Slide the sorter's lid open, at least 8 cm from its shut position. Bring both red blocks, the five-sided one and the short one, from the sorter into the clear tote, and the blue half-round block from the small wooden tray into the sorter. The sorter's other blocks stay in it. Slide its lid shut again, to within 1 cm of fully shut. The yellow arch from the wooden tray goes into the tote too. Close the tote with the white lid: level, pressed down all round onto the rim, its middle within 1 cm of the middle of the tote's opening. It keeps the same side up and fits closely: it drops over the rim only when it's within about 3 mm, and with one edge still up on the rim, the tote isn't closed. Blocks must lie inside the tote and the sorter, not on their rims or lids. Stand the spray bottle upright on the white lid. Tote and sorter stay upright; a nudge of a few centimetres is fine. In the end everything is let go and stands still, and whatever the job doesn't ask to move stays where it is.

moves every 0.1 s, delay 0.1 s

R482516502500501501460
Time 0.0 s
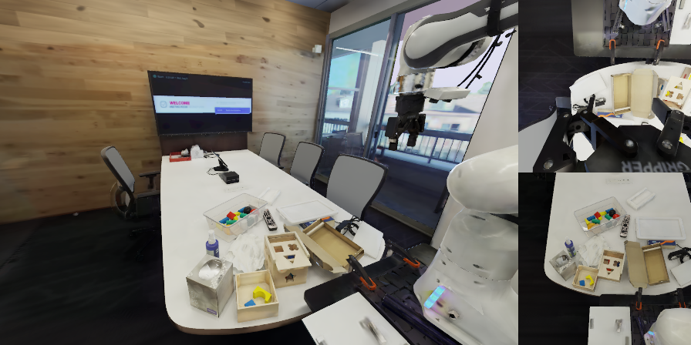C520 R617534400509600498409508460088e640466286

R464532504500502501460
R447547507501504501460
R439555508500505501460
R438557508500506501460
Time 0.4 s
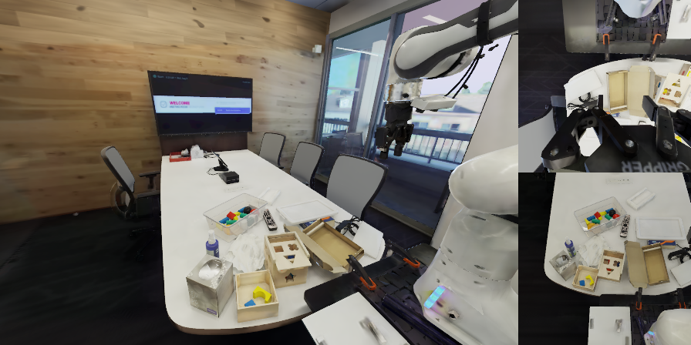C520 R606544401508600499408507461055e640463290

R439557509499506502460
R439556510499506502460
R439555510499506502466
R438556510499506502476
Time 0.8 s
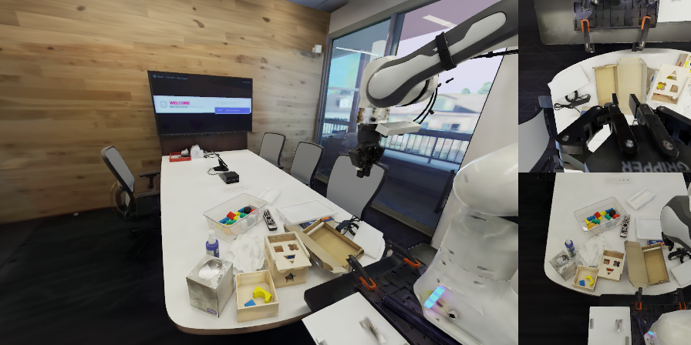C520 R590559403507600499407506464020e636457300

R438556510499506502486
R437557510499506502500
R436557510499506502500
R435557511499506502500
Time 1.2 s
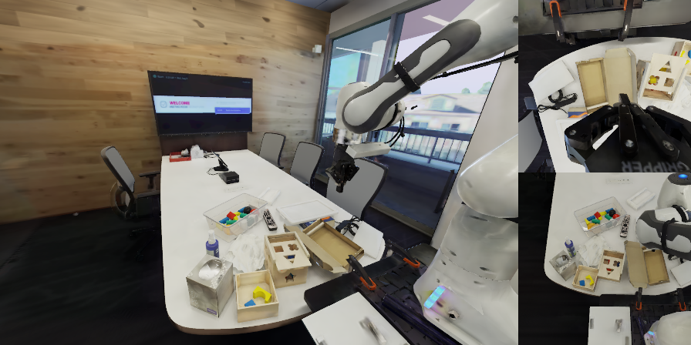C520 R573575405505600501405505468000e627451318

R433557512498507502500
R432558513498507502500
R432559514498506502500
R432560515499505501500
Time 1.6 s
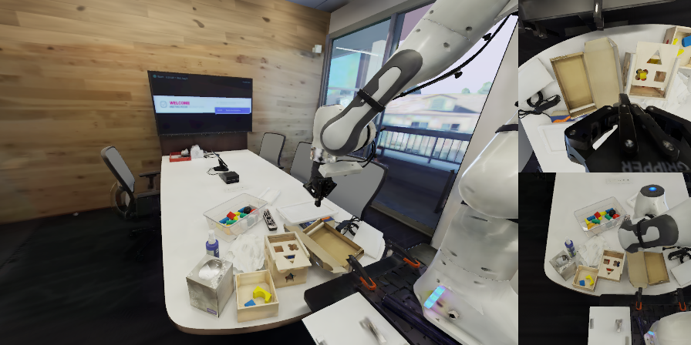C520 R553592406502600501404503473000e612451340

R432561516499505501500
R437557515499505501500
R442552514499505502500
R455541514500504501500
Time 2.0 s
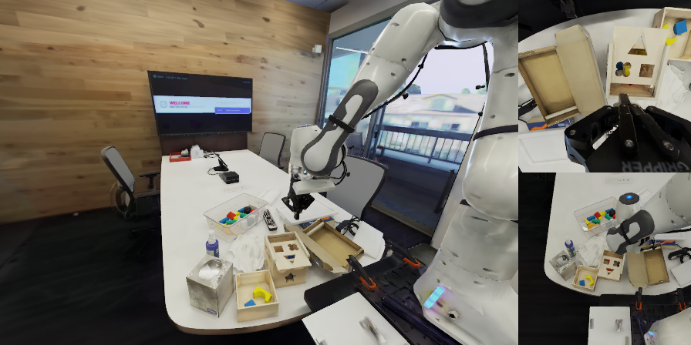C520 R537606408501600500403501477000e600456358

R466531513501503501500
R479518512
R488509511
R494503509
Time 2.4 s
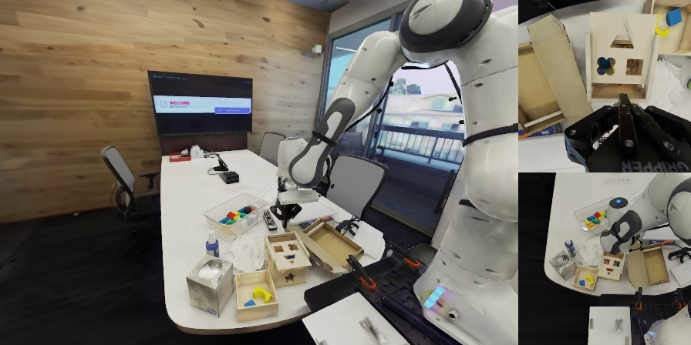C520 R528615409501600498402500479000e591463367

R497500508
R497499507
R498499506
R498500505
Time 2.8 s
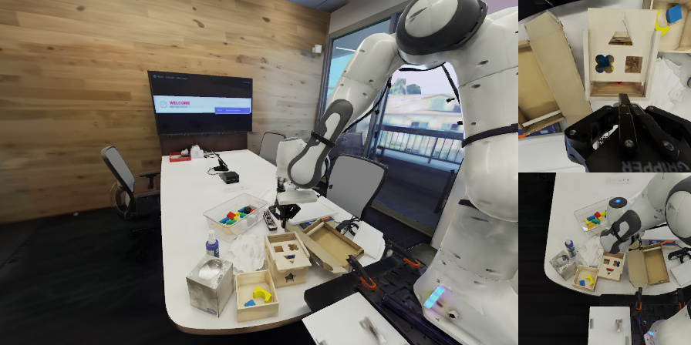C520 R527615410500600499402500479000e591464368

R499501503
R499501501
hold
hold
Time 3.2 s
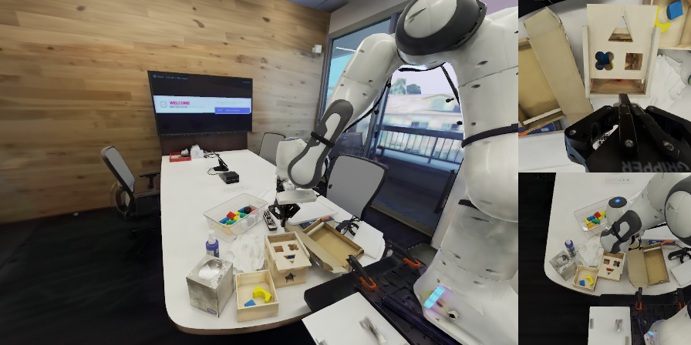C520 R527615411500600500402500480000e590464368

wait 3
R500515501
R501530502
R501530501
R500537500
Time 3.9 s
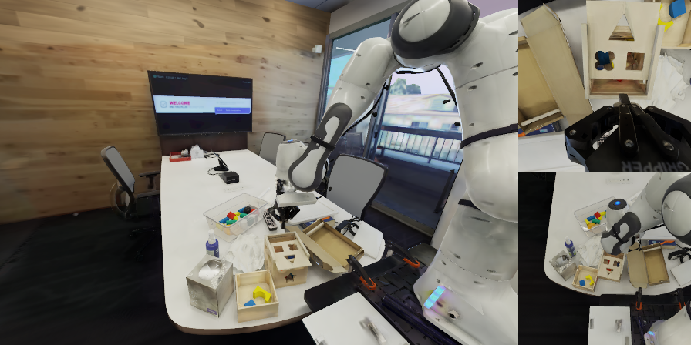C520 R527619411500600501402500480000e589466369

R498538501
R497535501
R497532501
R498521499
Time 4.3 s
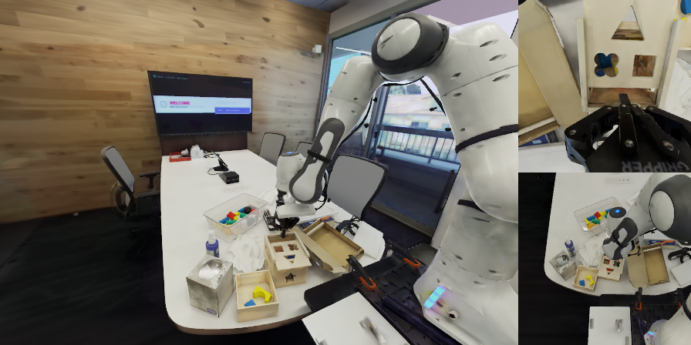C520 R528629411500600500402500480000e583472374

R499511497
R501503489
R503498481
R506497472
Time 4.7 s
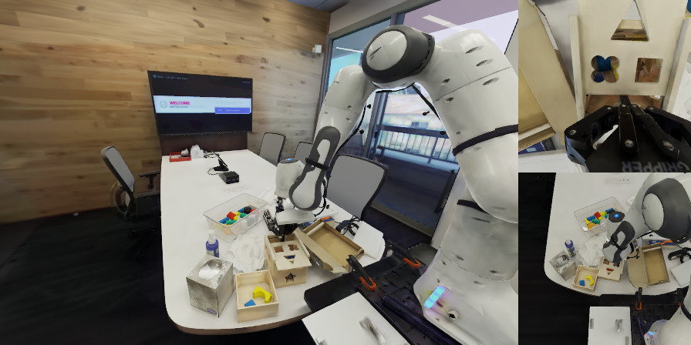C520 R527634410500600500402500480000e580475376

R509496464
R512495463
R513492466
R514490471
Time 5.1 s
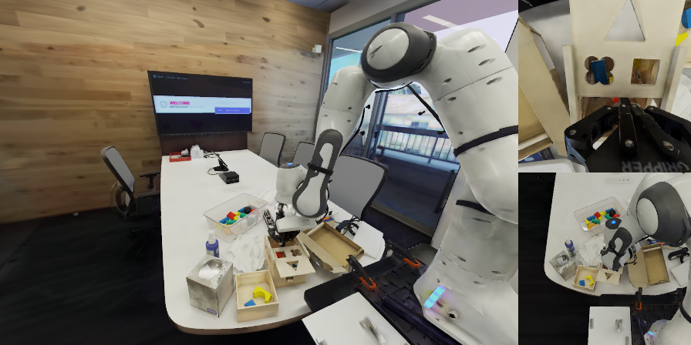C520 R527636400500600500402500479000e578475373

R512489481
R512488484
R511489486
R511489486
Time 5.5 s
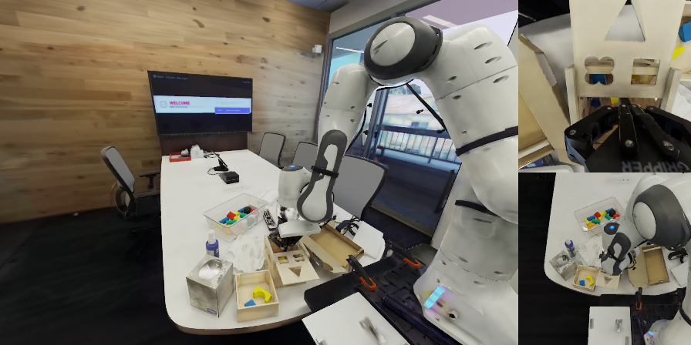C520 R528636396500600500402500479000e577474370

R510490486
R510490486
R510490486
R510490487
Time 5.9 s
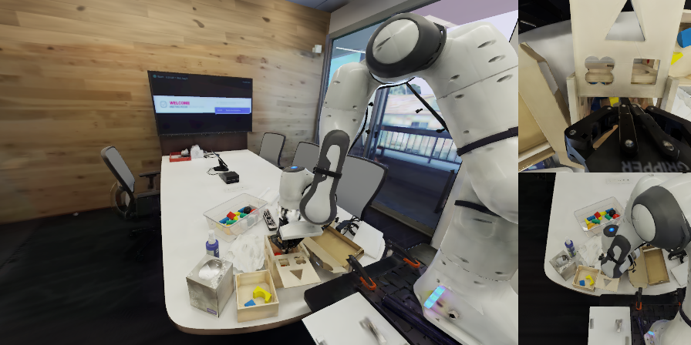C520 R529636393500600500402500479000e577473369

R510490490
R509490493
R508490495
R508490496
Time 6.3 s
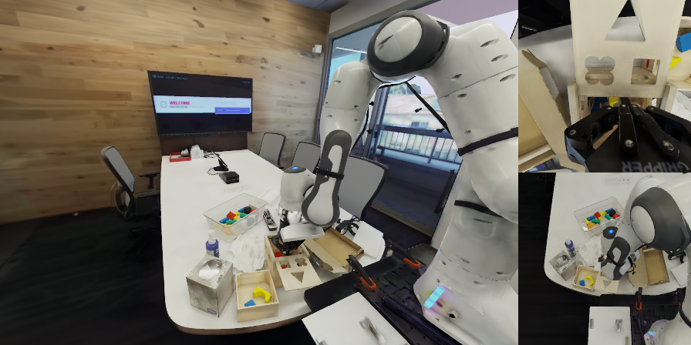C520 R529636391500600500402500479000e576473368

R508491496
R507492497
R505493498
R502496499
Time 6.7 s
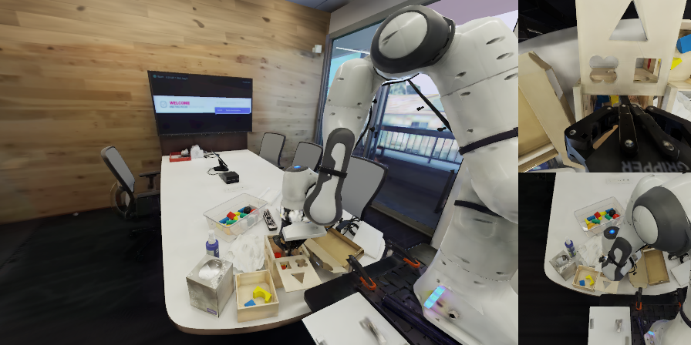C520 R531634390500600500402500480000e578471367

hold
hold
R499502500
R499502500
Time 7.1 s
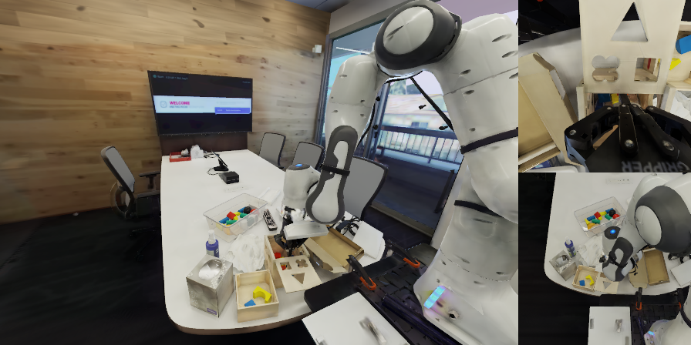C520 R531633390500600500402500480000e579469366

R499502500
R499502500
R499502500
R499502500
R499502500
R499502500
R499495501
R499487502
R499480502
R499473503
R500475506497508499540
R500479507495515499540
R500484508493520499540
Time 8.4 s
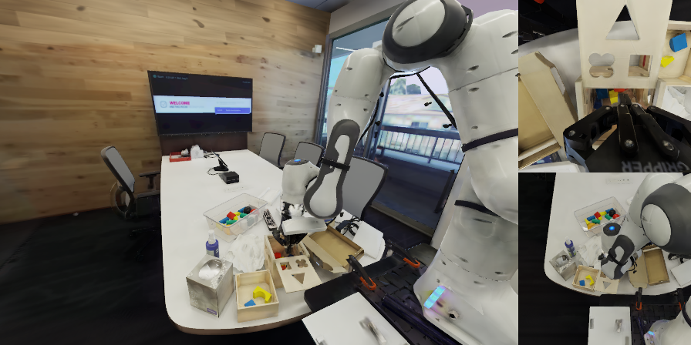C520 R530628391500600499401500485013e582467365

R499489508492523499540
R497491507491524499538
R495492506491524499528
R494492506490525500519
